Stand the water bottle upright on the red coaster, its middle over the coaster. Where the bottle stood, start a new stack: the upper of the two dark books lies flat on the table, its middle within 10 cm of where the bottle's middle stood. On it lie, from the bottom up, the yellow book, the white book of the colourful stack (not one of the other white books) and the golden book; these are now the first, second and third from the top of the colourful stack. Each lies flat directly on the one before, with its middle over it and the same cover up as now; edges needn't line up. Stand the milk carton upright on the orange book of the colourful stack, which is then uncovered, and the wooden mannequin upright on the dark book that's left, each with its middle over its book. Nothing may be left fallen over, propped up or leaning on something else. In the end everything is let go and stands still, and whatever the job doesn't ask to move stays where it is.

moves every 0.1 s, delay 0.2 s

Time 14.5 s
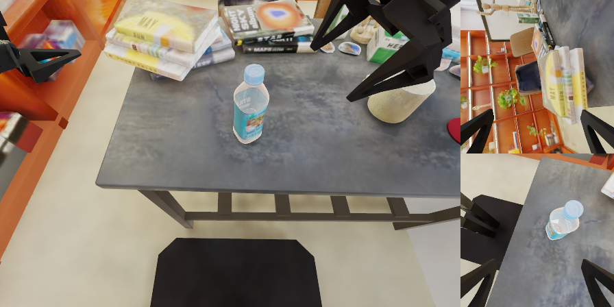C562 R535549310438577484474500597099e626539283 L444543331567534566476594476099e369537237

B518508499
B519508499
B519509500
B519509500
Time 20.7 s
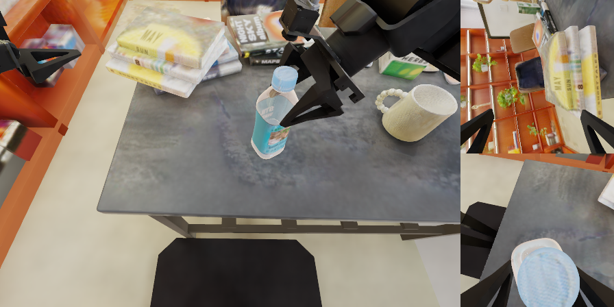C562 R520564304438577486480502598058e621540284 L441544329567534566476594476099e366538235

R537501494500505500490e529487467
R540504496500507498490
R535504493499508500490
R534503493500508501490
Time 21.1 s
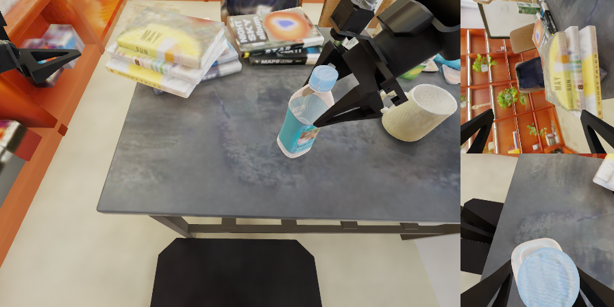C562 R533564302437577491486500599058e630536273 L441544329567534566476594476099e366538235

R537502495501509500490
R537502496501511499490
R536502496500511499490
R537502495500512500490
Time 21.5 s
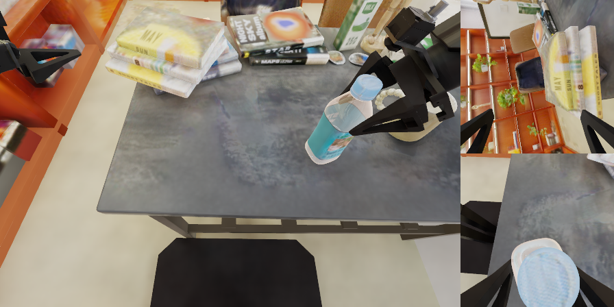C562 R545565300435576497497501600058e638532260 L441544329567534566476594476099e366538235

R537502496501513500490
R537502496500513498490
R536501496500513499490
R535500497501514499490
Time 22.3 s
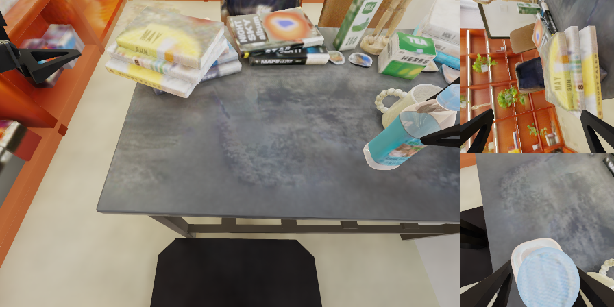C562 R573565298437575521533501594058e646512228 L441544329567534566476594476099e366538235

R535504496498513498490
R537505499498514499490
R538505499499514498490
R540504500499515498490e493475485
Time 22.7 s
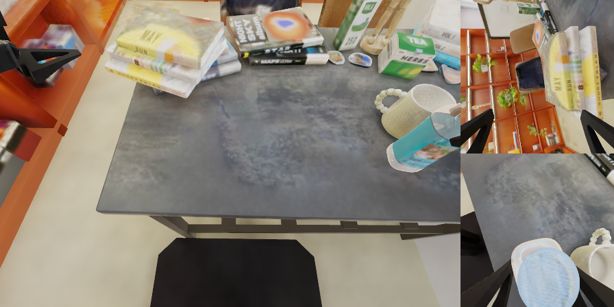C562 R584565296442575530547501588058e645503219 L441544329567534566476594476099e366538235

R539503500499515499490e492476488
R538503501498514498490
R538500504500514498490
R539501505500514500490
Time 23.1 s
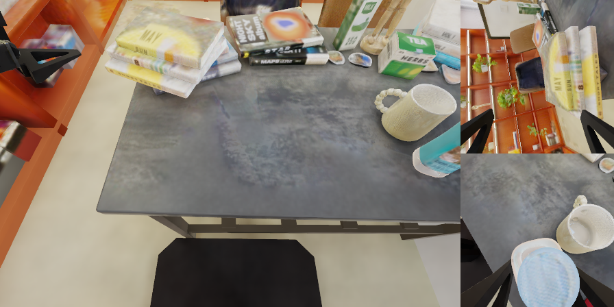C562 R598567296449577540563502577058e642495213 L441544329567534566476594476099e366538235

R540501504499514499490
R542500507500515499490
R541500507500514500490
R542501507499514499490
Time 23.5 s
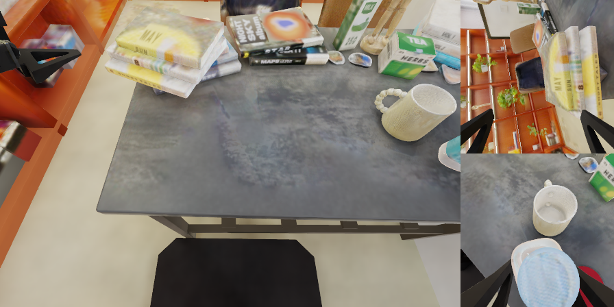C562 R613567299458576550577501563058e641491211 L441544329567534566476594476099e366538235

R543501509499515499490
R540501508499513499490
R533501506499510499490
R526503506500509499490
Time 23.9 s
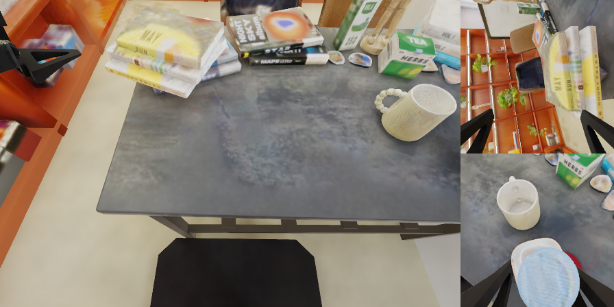C562 R627566302467576556587502549058e640490210 L441544329567534566476594476099e366538235

R522504505500508499490
R517505502499506500490
R511509502499504500490
R507512502
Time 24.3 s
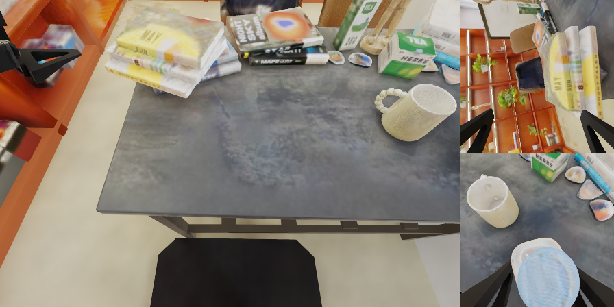C562 R635566304474577559592500540058e641491211 L441544329567534566476594476099e366538235

R504512501
R504511500
R504510500
R503511500
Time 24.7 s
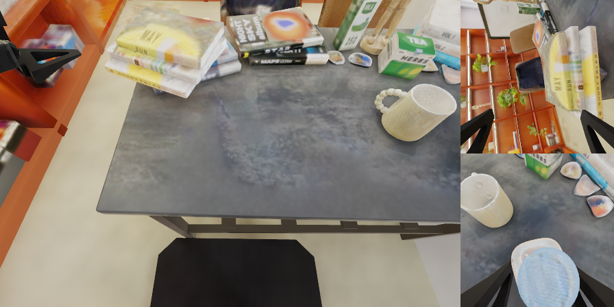C562 R637569305474576559592501539058e641492212 L441544329567534566476594476099e366538235

R502511500
R503508499
R503505499
R503503500
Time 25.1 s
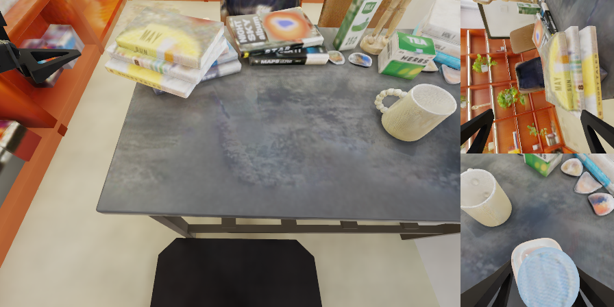C562 R637572305474577559592501539058e642493213 L441544329567534566476594476099e366538235

R503503500
R503503500
R503503500
R503503500
R503503500
R502503500
R502503500
R502503500
R502503500
R502503500
R502503500
R502503500499501500526 L510501512
R502503500499501500526 L519500523499500502500
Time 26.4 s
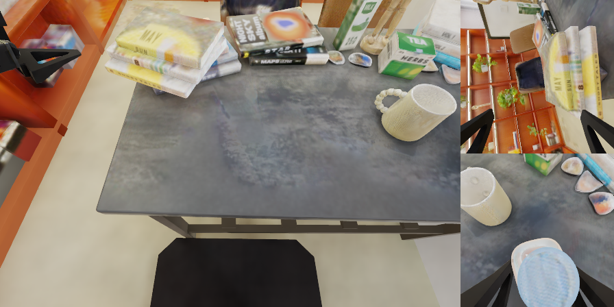C562 R637572304474577559592501539058e642493214 L441544329567534566476594476099e367540238

R501502500500501500522 L528496530500500500500
R502493488500500501505 L525496530499499500500
R506486476 L524499530498499501500
R514480471 L524498531499498501500
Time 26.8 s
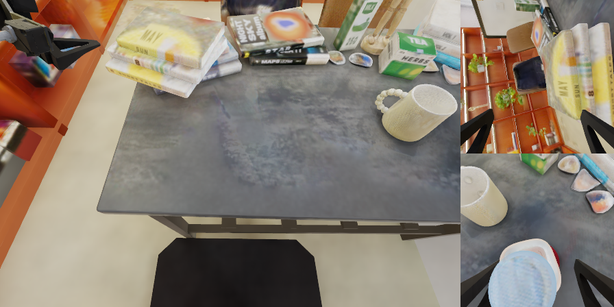C562 R638573305475577559593501538082e641492213 L448545337565538566473593474099e371545249

R513478476503501500500 L524499531498495501500
R509479482505501502500 L523502531496493502500
R508481483505501502500 L525500530496494501500
R508480495510501502500 L525500530496493501500
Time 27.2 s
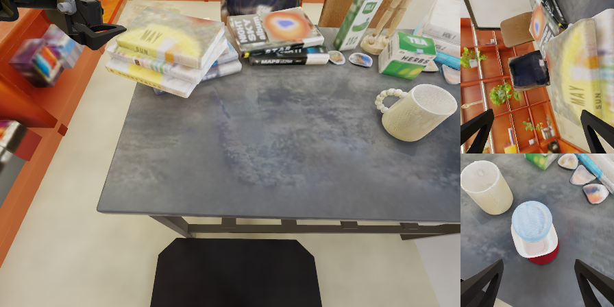C562 R641568295473576560592502538083e638486208 L456545349559542569471591469099e380550266

R507483504513502503500 L524502530495491502500
R503487508513501505500 L524502529495491501500
R500489510513500505500 L524502530495490501500
R500489514515501506500 L522504531494488502500e534496534
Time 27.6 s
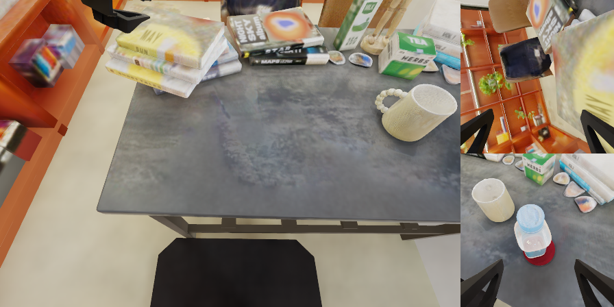C562 R643562293470564571593501538083e637485204 L466546362545549575473587459099e394553283

R499491511512500505500 L520502524495491500500e524491526
R499496505505500502500 L516504526495490502500
R501496502 L518507529493488502500
R499495502 L524506524494492500500
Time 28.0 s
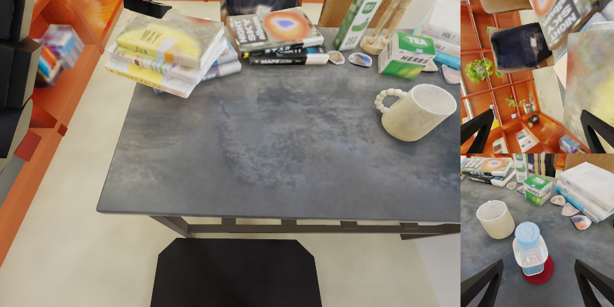C562 R643559297467552579593502537083e638487204 L471547371532554578478584450099e405553294

R499495502 L523507523494493499500
R499495502 L518510527494489501500e528488519
R499495502 L522510529494490500500e532485521
R499496501 L525512527494493501500
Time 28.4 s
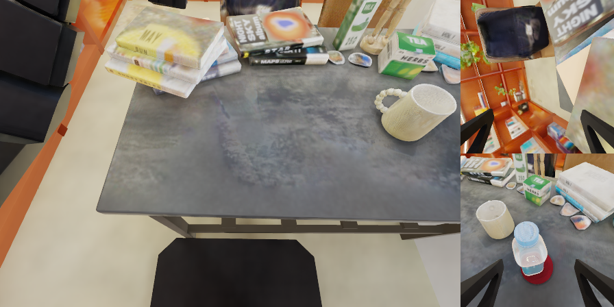C562 R643559297467552579593501537083e638488204 L477550381519560577485580441099e418552302

R499498500 L522514528495492501500
L521516527495492501500
L522517526496494501500
L522518525496496501500
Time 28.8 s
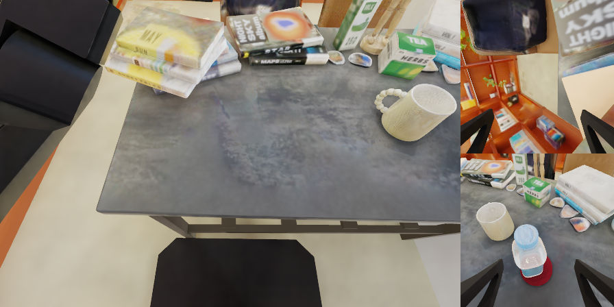C562 R643559297467551580593501537083e638488203 L487555393508566575494575434099e432547309

L521520523496497501500
L519519522497497502500
L516518519497498502500
L513514515498498501500
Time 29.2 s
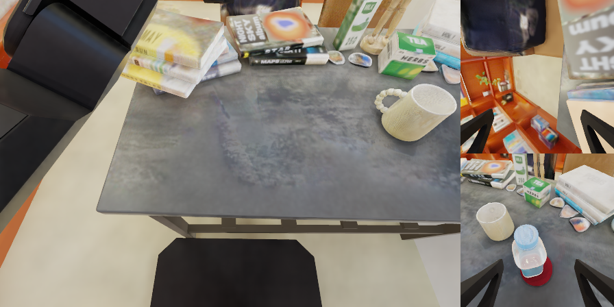C562 R643559297467551580593501537083e638488203 L495561402506568573497573432099e442542313

L509511513498498502500
L506507508
L505504507
L505503507
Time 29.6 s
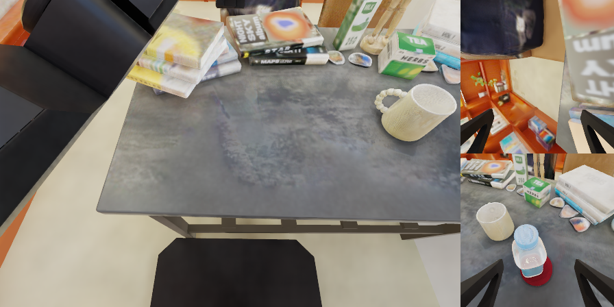C562 R643559297467551580593501537083e638488203 L500567408504570571497571430099e450536315

L505504506500498501500
L506502506
L507502505
L505501505
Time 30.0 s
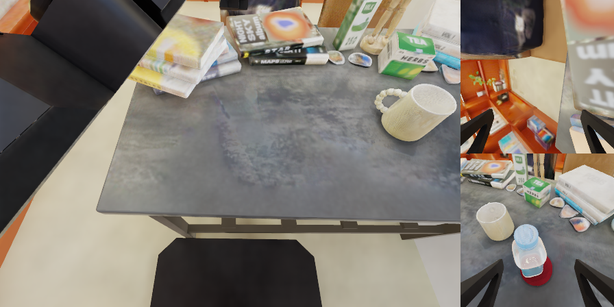C562 R643559297467551580593501537083e638488203 L502570410504571571499571429099e455533315

L505501505
L504500504e512486501
L502498502e508489501
L499497502
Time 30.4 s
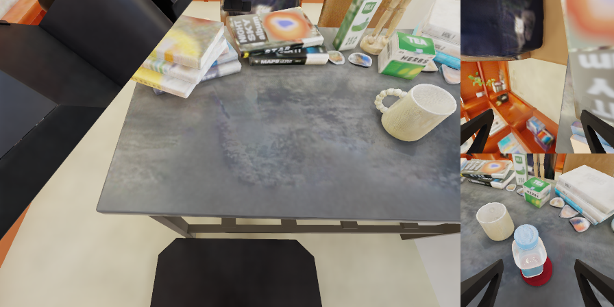C562 R643559297467551580593501537083e638488203 L504571412504571571499571429099e458531316

L499497502
L499497502
L500496501
L502497501
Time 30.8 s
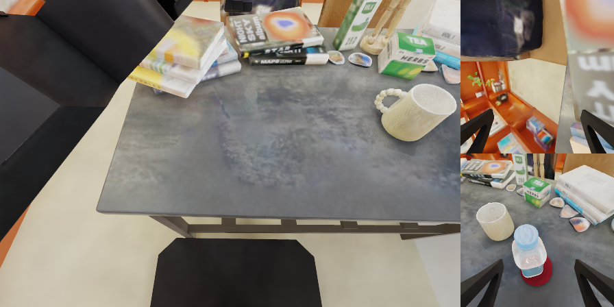C562 R643559297467551580593501537083e638488203 L504571412503571571498571429099e459529316

L503498500
L502498500
hold
hold
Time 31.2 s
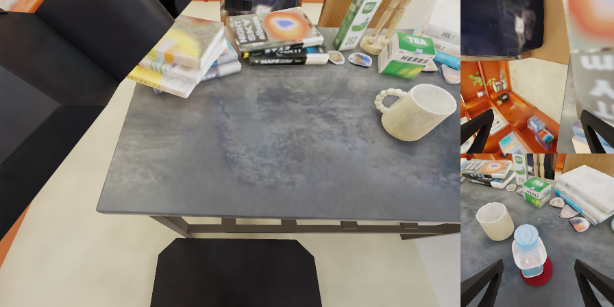C562 R643559297467551580593501537083e638488203 L504571412503570571498571430099e460529316

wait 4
L500510501500500500460
L500519502500500500460
L499529500499499501460
L497536499499499501460
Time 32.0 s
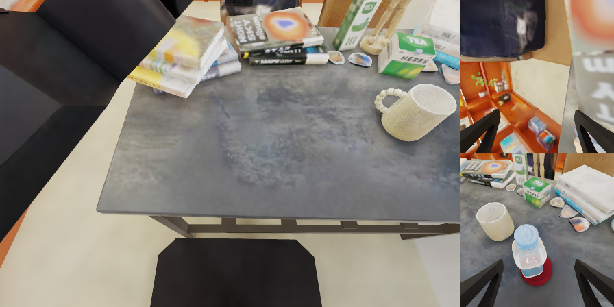C562 R643559297467551580593501537083e638488203 L505571413504569572498573431064e461529316

L498541497498499500460
L497549495497499500469
L497556492495499501489
L496560490494499501500
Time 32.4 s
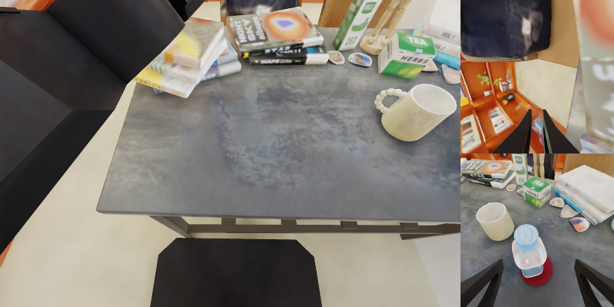C562 R643559297467551580593501537083e638488203 L506573416504564576498577436000e464529316

L496552490495499501500
L494546490495498501500
L496541488494499500500
L498538484492499501500
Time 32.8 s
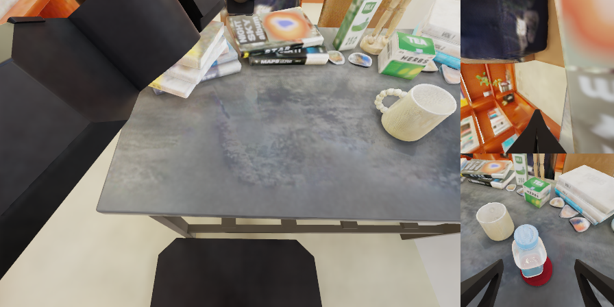C562 R643559297467551580593501537083e638488203 L506581417503565576498576435000e468530315

L500533481491500500500
L503530478490500499500
L504527478490500497500
L500526479490499497500
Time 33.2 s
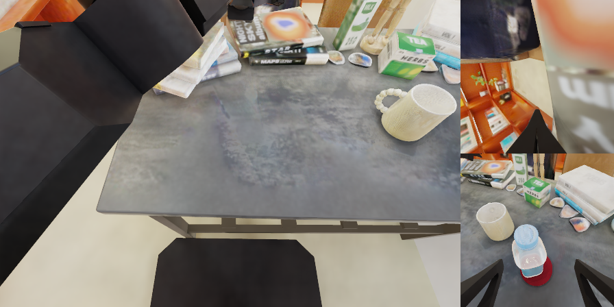C562 R643559297467551580593501537083e638488203 L506585413501569573496572431000e468531315

L500525478490499498500
L501526478490500498500
L502526478490500497500
L500526478489499497500
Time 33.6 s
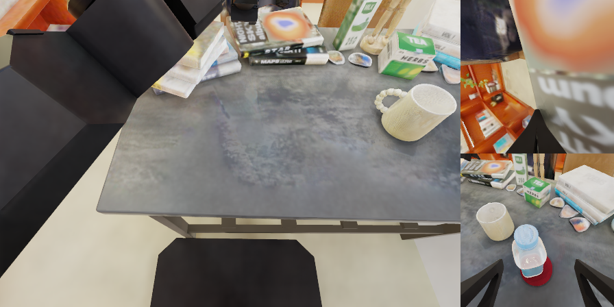C562 R643559297467551580593501537083e638488203 L508585407500576565495565424000e465534315

L500525478489499497500
L499524478490499498500
L498516483492500498500
L498509488494500497500e490506500
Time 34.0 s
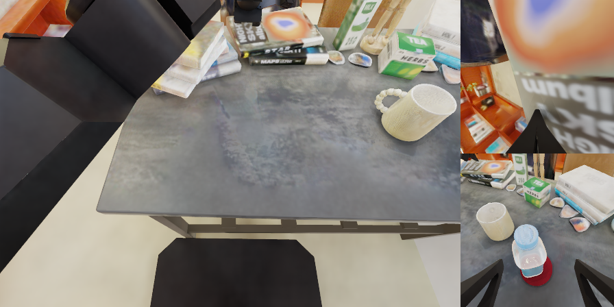C562 R643559297467551580593501537083e638488203 L510585402500581559496559419000e463535315

L495502493496499498500
L490493498
L493496499
L497497501
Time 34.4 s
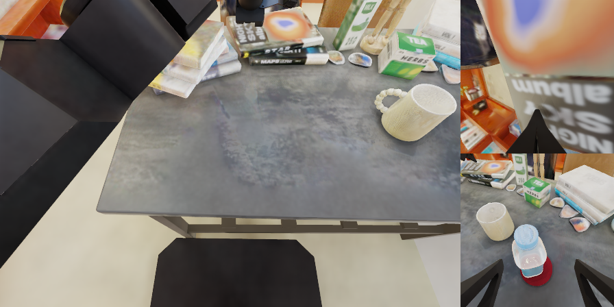C562 R643559297467551580593501537083e638488203 L510585398501585553496553416000e461535315

L496498502
L495498502
L495499502
L495500501
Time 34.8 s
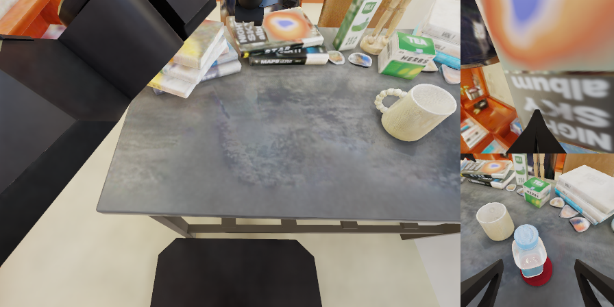C562 R643559297467551580593501537083e638488203 L510584398501584553495553416000e461535315

L495500501
L497501501
hold
hold
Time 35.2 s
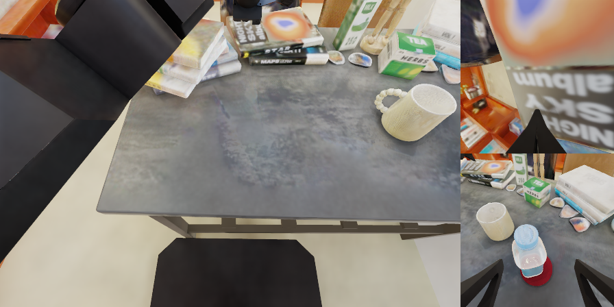C562 R643559297467551580593501537083e638488203 L509584398501585553497553415000e460535315

hold
L496499512506501499500
L491497524512502499500
L480499528513502503500
L479500526511501503500
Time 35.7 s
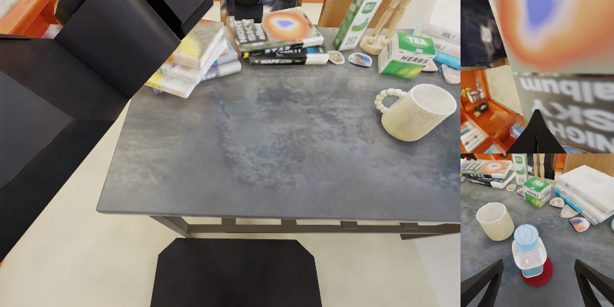C562 R643559297467551580593501537083e638488203 L511583401506581558497558419000e460535315

L483502516506500503500
L488508510504500503500
L490511511505500503500
L492512506502500503500
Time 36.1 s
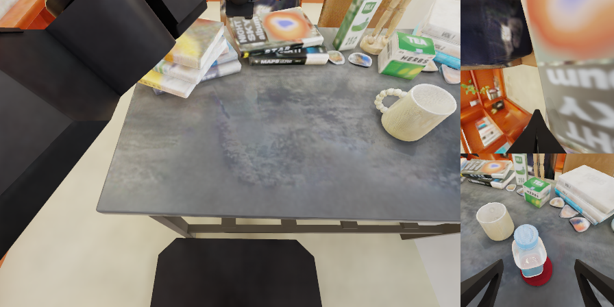C562 R643559297467551580593501537083e638488203 L506582410508572569496570428000e459533315

L494515501
L501514500
L503516499
L503513497
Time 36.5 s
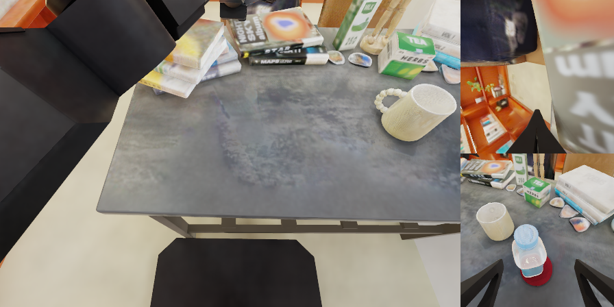C562 R643559297467551580593501537083e638488203 L503585413507570571496571430000e460533315

L501513497
L502514498
L501517498
L502518497
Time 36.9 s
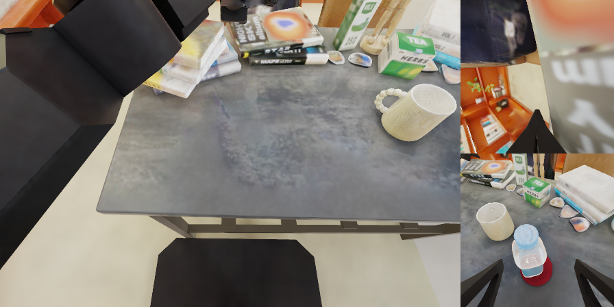C562 R643559297467551580593501537083e638488203 L503586414507570571496572430000e462533315

L502515497
L501512497
L501509497
L502508497
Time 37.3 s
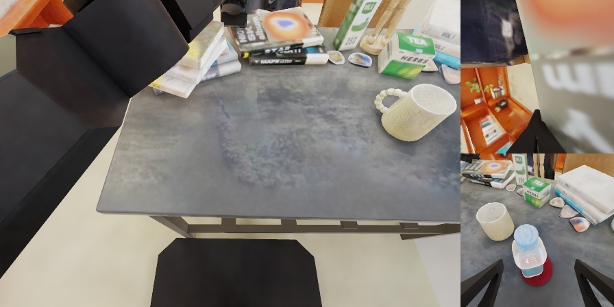C562 R643559297467551580593501537083e638488203 L503589414507570571496571430000e465533315

L502508497
L502507497
L502507496
L503507497
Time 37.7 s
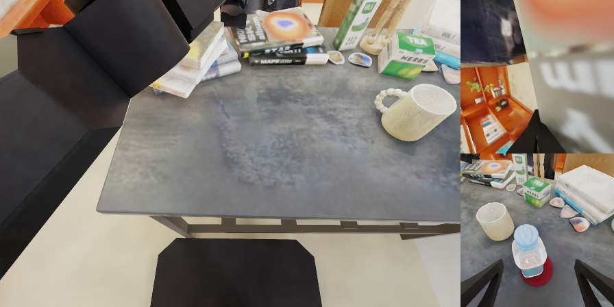C562 R643559297467551580593501537083e638488203 L503589414506570571495571430000e465533315

L503505498e503500500
L502505497
L500504498
L498504498
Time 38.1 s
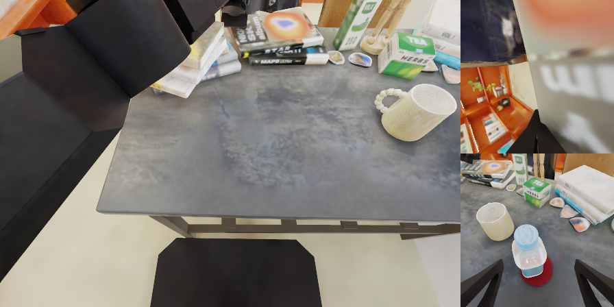C562 R643559297467551580593501537083e638488203 L503589414506569572494572431000e466532315

L499504498
L499504499
L499504499
L498503499
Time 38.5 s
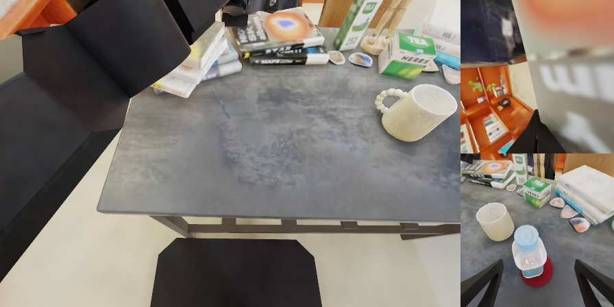C562 R643559297467551580593501537083e638488203 L504589414506569572494572431000e466532315

L498503499
L498503499
L499503499
L499503499
L498503499
L498503499
L499505496497499500500
L501507493495499500500
L501508491494500500500
L502510489493499500500
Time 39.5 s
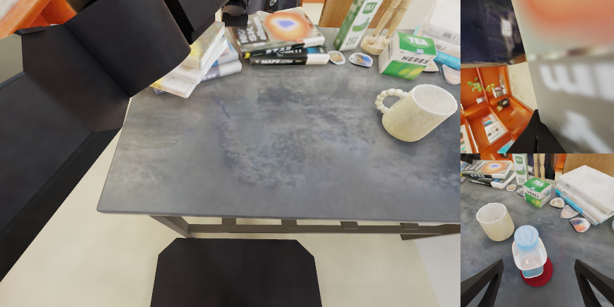C562 R643559297467551580593501537083e638488203 L504589413506571570493571430000e466532315

L505509487492499500500
L506509485491500500500
L508509484491500499500
L509509484491500499500
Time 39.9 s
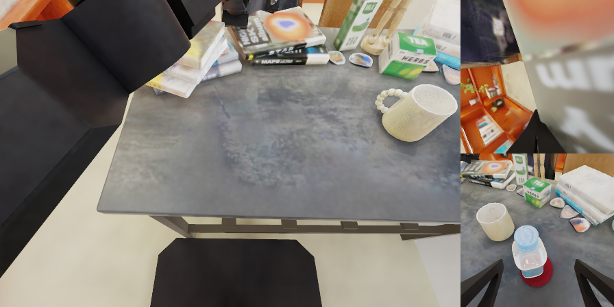C562 R643559297467551580593501537083e638488203 L504589410504576565493565424000e466530315

L512509483491501499500
L513508482491500499500
L515508482492500499500
L516507482492501499500
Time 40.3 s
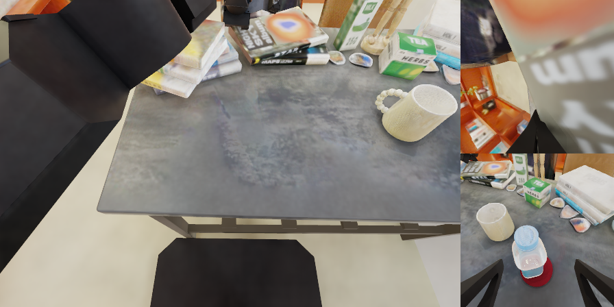C562 R643559297467551580593501537083e638488203 L504590405502582557493557418000e466529315

L517506482492502498500
L518504483493502498500
L516495488496501498500
L514487493498501498500
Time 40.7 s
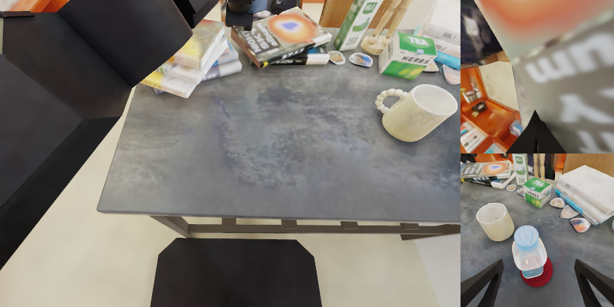C562 R643559297467551580593501537083e638488203 L505590400501587550493549413000e466529315

L512481498500502497500
L509475501501501497500
L506479504502500497500
L505481507504500497500
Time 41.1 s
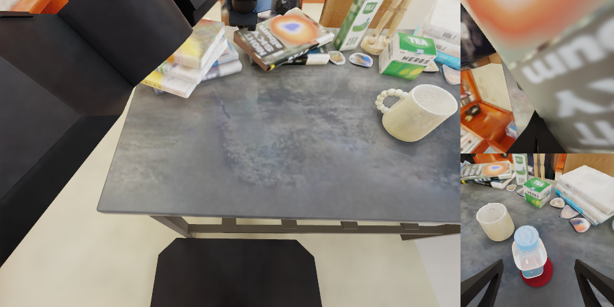C562 R643559297467551580593501537083e638488203 L508589396501590544491544411000e466529315

L503482507504500498500
L502483507503500498500
L498486507502498498500
L498486507503498499500
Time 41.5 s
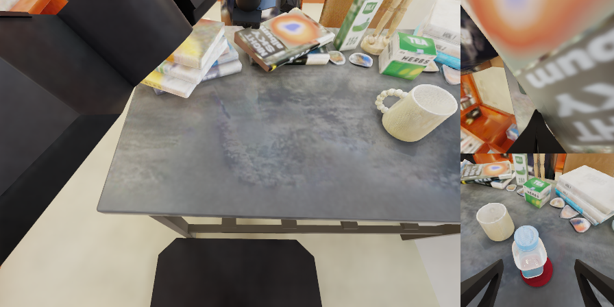C562 R643559297467551580593501537083e638488203 L510587396503589545491545411000e465529315

L499487506503499499500
L499490505
L500493504e500493501
L500496502
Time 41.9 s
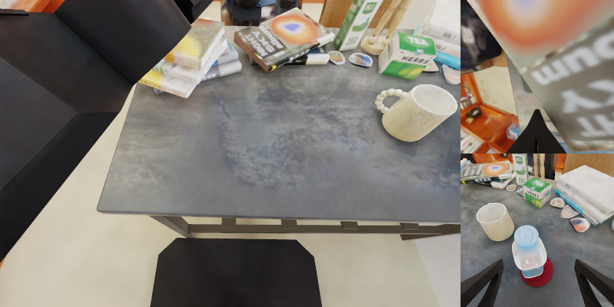C562 R643559297467551580593501537083e638488203 L509585397503589546492546412000e465528316

L495501501
L497503500
L498504499
L500503499
